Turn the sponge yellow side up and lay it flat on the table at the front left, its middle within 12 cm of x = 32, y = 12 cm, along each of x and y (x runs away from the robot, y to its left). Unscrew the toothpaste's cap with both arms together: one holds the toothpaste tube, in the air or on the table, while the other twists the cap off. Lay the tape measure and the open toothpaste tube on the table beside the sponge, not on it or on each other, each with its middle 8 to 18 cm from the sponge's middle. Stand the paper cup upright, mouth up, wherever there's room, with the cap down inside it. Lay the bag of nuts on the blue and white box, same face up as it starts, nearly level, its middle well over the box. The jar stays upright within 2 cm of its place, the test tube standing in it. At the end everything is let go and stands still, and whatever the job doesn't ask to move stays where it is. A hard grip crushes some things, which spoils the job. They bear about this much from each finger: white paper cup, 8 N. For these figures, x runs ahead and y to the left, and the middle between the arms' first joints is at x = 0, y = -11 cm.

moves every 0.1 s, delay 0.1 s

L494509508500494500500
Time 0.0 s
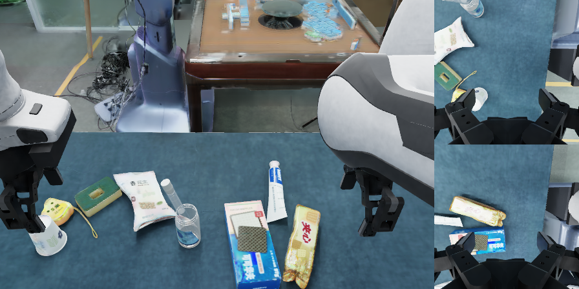C542 R553613331499600498502498400085e556527214 L429609332502600502504502400085e431527213

L487518515500488500500
L477533528499480500500
L473539534499475500500
L472541538499473500500
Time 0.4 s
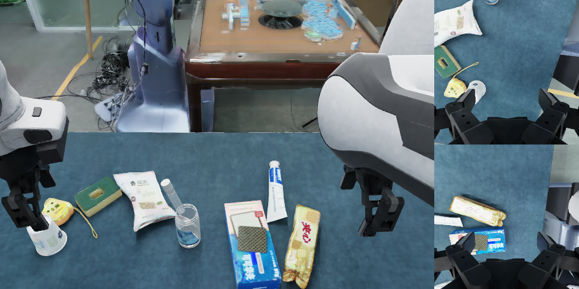C542 R553613331499600498502498400085e556527214 L423619339502600502527501404085e432524222

L473540537500473500500
L473539536500474501500
L472540536499474501500
L472540536499473501500
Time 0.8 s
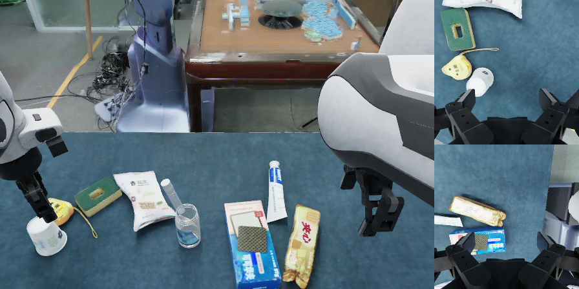C542 R553613331499600498502498400085e556527214 L410636353501600502563501422085e430520247

L472539537499473501500
L472539536500474500500
L472539536499474500500
L471540536499473500500
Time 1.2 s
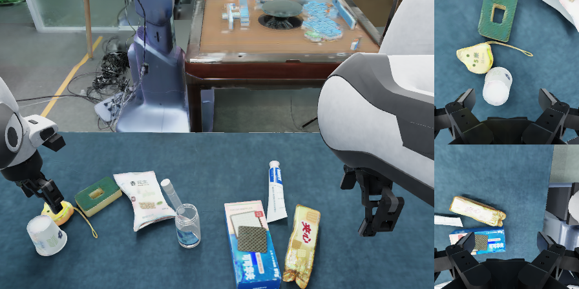C542 R553613331499600498502498400085e556527214 L399653366500600501589500454085e424524272

L472539536499474501500
L479529529500481501500
L486520520500487500500
L495507508500494500500
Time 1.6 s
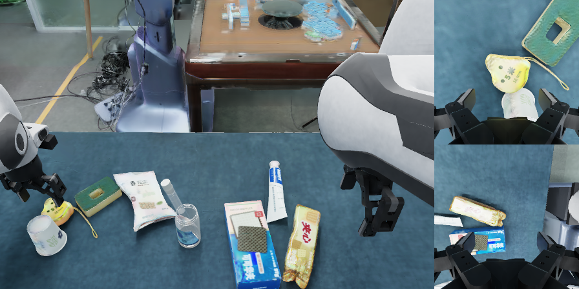C542 R553613331499600498502498400085e556527214 L388667379500600500599500485085e418532290

L498501503
hold
hold
hold
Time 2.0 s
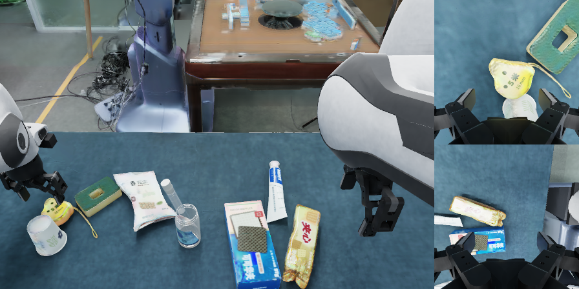C542 R553613331499600498502498400085e556527214 L387668380500600500599500488085e417534293

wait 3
L504510497500497500500
L508520495500495500500
L508533496500497500500
L504537499
L500527501
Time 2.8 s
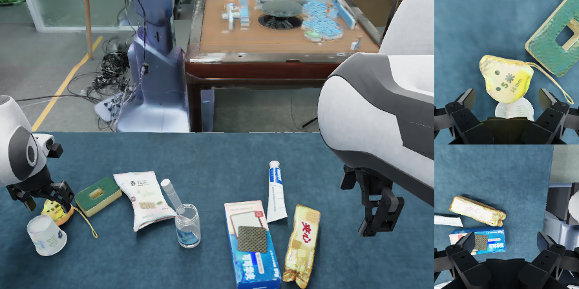C542 R553613331499600498502498400085e556527214 L390677378500600499600500492085e417536296

L499517502
L500505503
L500502502
hold
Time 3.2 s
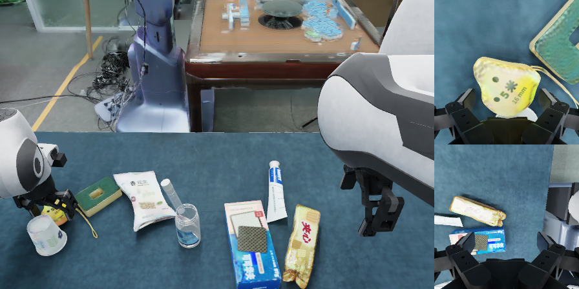C542 R553613331499600498502498400085e556527214 L390683378499600499600501492085e417540300

hold
hold
L501501501501499499460
L500501501501499499460
L500501500500500500460
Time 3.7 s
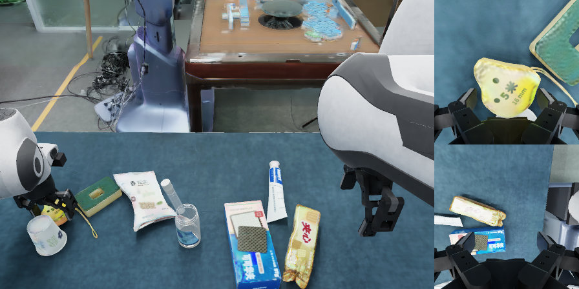C542 R553613331499600498502498400085e556527214 L390683379500600499600500493076e416540300

L500501499500500500460
L500500499500500500460
L500501500500500500460
L501486500500503500460
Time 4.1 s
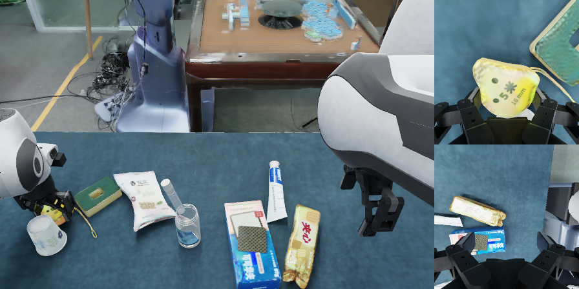C542 R553613331499600498502498400085e556527214 L390683379500600500600500493066e416539299

L501471500500506500490
L520459504500517500490
L539460507500527500490
L558481505500534500490
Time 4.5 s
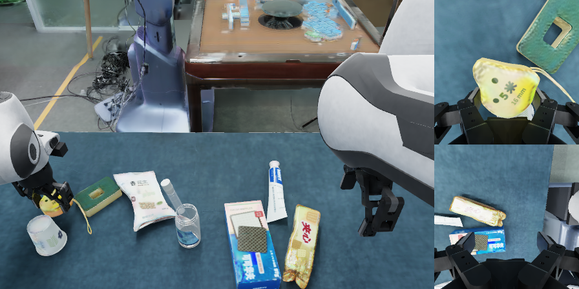C542 R553613331499600498502498400085e556527214 L395672380500600500597500474066e419535294

L561497500500538500490
L538505472500540500490
L517502450500540500490
L496510437501534500490
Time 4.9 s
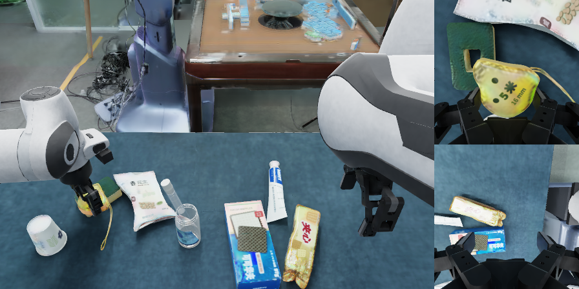C542 R553613331499600498502498400085e556527214 L416671375500600499566499425066e423531290

L494520444501528500490
L497525471501515500490
L499518492501503500490
L499512507
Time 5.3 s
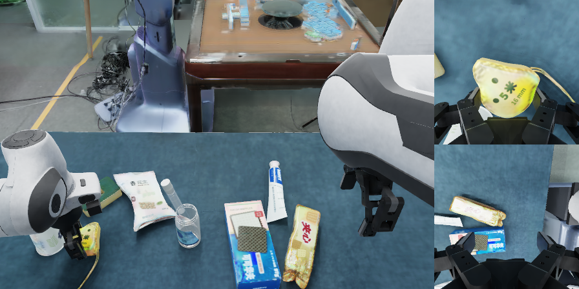C542 R553613331499600498502498400085e556527214 L415678356500600500539500408066e423528284

L499515503
L499510501
L499502502
L500500500
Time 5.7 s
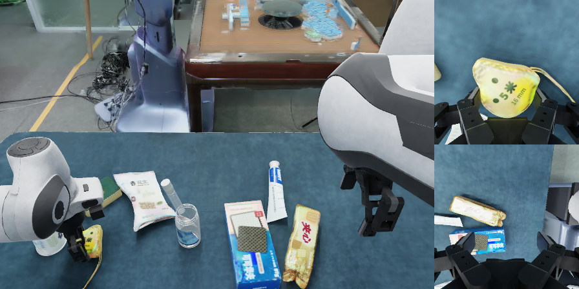C542 R553613331499600498502498400085e556527214 L415683357500600500539500408066e421530288

hold
hold
hold
L500500500500500500519
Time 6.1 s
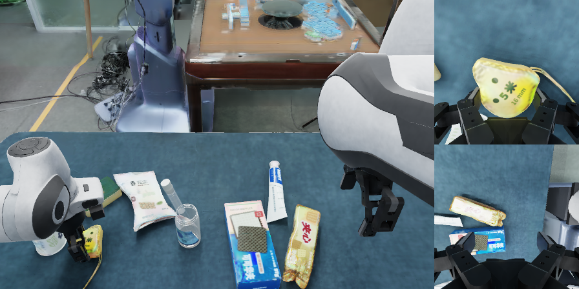C542 R553613331499600498502498400085e556527214 L415683357500600500539500408066e421530288

L500500500500500500519
L500500500500500500519
L500500500500500500512
L499487500
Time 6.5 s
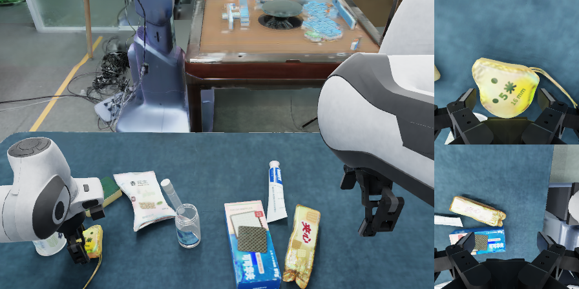C542 R553613331499600498502498400085e556527214 L415683357500600500539500408084e422530287

L499474500500498500500
L497462515500493500500
L496461531499490499500
L493479549499487499500
